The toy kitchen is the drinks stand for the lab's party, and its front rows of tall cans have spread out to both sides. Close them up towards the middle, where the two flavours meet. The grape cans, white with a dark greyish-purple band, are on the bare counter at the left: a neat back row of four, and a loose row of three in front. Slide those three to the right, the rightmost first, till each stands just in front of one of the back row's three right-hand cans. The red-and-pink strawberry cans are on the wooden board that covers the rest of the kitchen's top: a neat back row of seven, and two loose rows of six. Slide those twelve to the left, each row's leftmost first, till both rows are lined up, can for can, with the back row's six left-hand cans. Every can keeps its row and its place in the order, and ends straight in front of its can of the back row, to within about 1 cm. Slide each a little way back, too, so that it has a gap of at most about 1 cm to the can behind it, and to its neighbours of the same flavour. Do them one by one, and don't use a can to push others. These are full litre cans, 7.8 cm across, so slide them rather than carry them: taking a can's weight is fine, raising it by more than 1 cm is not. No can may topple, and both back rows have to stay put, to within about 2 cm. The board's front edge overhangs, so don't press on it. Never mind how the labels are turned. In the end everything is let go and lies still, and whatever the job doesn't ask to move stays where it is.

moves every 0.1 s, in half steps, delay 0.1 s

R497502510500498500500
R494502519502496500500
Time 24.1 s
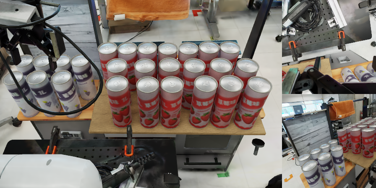C549 R436602359490598481402494518088e451519253

R486508545502488500500
R479512568504482501500
R475520588504476499500
R473526599504472499500
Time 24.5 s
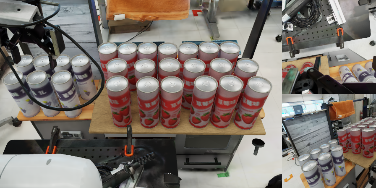C549 R434603364490598483401493514088e451518257

R476526596504472499500
R478530596504472499500
R478532596504470499500
R478534598504470497500
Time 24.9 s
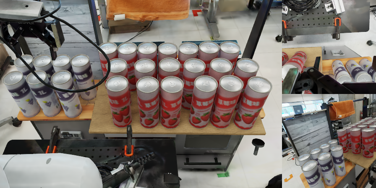C549 R430608376492598485400492502088e451514270

R478538598504470497500
R475542600504470497500
R475544600504470499500
R482530576504478499500
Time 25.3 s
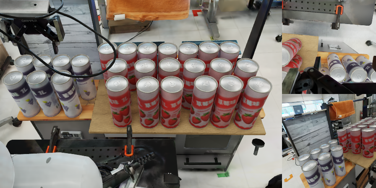C549 R426614388494599487401493489088e450513283

R484532577504478499500
R484534581504476499500
R479540588506472499500
R483532570504478499500
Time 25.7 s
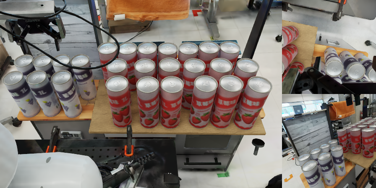C549 R424620397496599488402493479088e449514294

R483538572504478499500
R482542578504476499500
R480544582506472499500
R477550588506470499500
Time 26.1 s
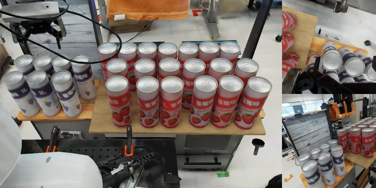C549 R422625405497599489404494471088e449515303

R476556592506468499500
R477552586506472499500
R480548580506472499500
R483540572506474499500
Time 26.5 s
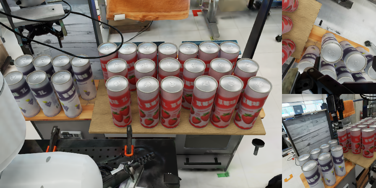C549 R418633415498600492409495459088e447518314

R484534564506474499500
R487526557506478499500
R491516543504484499500
R491512537504482499500
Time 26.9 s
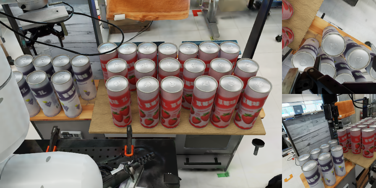C549 R416639423499600494414496449088e446522322

R494510533506482499500
R494510531506480499500
R494510530506482499500
R494510530506482499500
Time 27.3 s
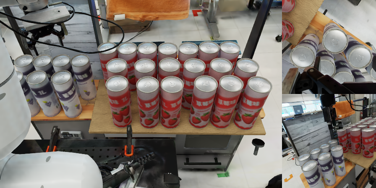C549 R415642426499600496418497443088e446524325

R495506526504486499500
R495506526504482499500
R497504524506478499500
R497502522506480499500
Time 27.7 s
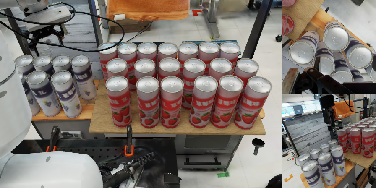C549 R415643428500600497422498438088e446525327

R497502520506482501500
R500500516504488501500
R500498514504490501500
R500498512502494500500
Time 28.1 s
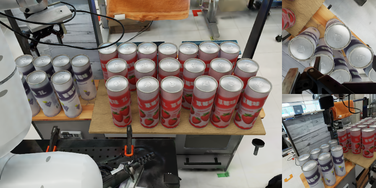C549 R414644429500600499425499433088e446525327

R500498512
R501498510
R503500508
R501500506
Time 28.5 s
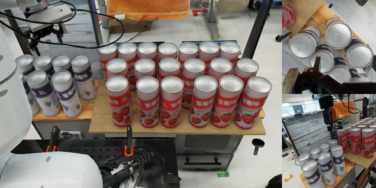C549 R414644430500600499427499432088e446525328

hold
hold
hold
hold
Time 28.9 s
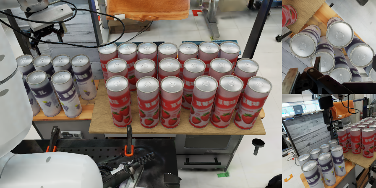C549 R414644431500600499427499431088e446526328

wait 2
R502506496
R502510496
R505536493
R505560491
R505586489
R506600487
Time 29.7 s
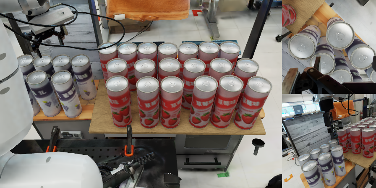C549 R414648431499600499428499431088e446527330

R508590487
R508580487
R509566489
R509556491
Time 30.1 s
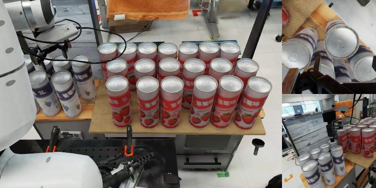C549 R414662430499600499429498430088e446531336

R509546491
R509534493
R509528493502504496500
R509522493502504496500
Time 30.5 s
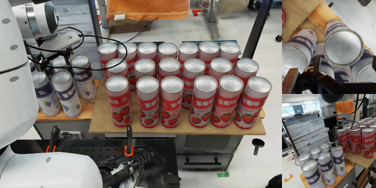C549 R414668429498600499429498430088e445533339

R509520493502506496500
R509520491502506496500
R507522491502506496500
R507518491501506496500
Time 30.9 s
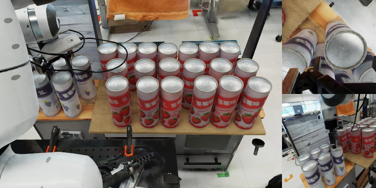C549 R415671429499600499429498429088e445535340

R507516491501506496500
R507512493501506496500
R507508495502506496500
R507504495502506496500
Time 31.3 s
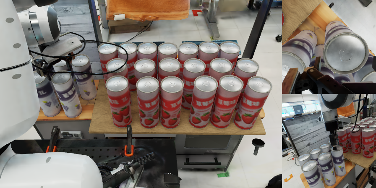C549 R415673429499600499429498429088e445536341

R505502495502506496500
R505502493502506496500
R505502493502506496500
R505502493
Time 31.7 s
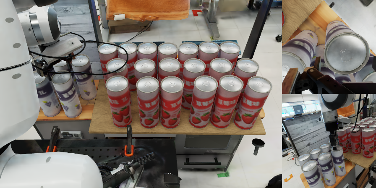C549 R415674429499600499428499430088e445536341

R505500493
R505496495
R502494496
R502492496
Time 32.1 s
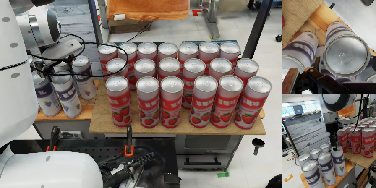C549 R415675429500600500427500431088e444536341

R502492498
R500494498
hold
hold
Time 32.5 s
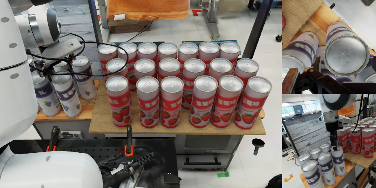C549 R416674428500600500427501431088e444535340

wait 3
R500504498
R498508498
R498510500
R498514502
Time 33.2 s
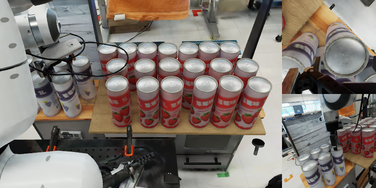C549 R416674428501600500427500431088e444535340

R498518504
R497522506
R497526506
R497530508
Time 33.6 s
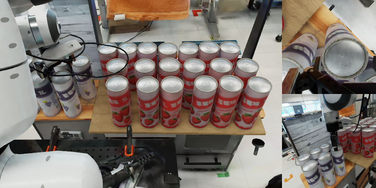C549 R416675427501600500427500431088e444535340

R497528508
R497530508
R497530508
R499526508
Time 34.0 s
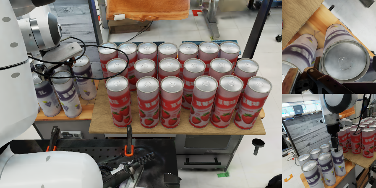C549 R416677427501600500427500431088e444536342

R499526508
R499526508
R497524508
R497524508
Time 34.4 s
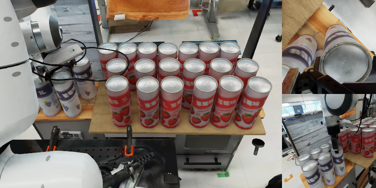C549 R416679427501600500427500431088e444537342

R497520508
R497516508
R497514510
R497512510
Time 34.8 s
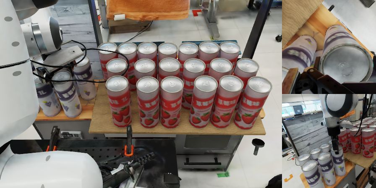C549 R416681427501600500427500431088e444538343

R499510508
R499508508
R499504508
R499502508
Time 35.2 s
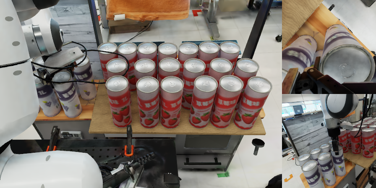C549 R416682427500600500427500431088e444539344

R497500506
hold
hold
hold
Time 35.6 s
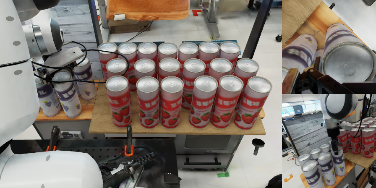C549 R416682428500600500427500431088e444539344

hold
R502500498498500500482
R502500498498500500482
R502496498498500500485
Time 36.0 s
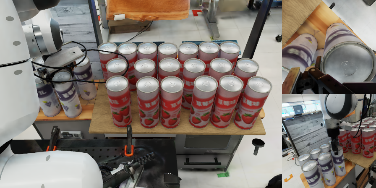C549 R415682428500600500427500431082e443539344

R502492498498500500492
R502490498498500500492
R502488498498500500492
R502488498
R502488498
R502486498
R502486498
R502488498
R500488498
